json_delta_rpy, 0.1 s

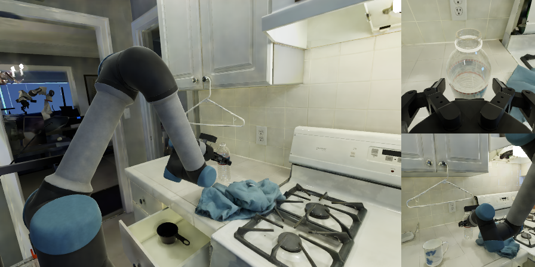R 661 68 105, 82 -20 -53, -24 -97 0, 85. Camera -85 -446 443, 74 64 -21, 65 -76 -6

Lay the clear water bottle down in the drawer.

{"arm": {"position": {"x": 0.5, "y": -0.3, "z": -0.5}, "grip": 0.97}}
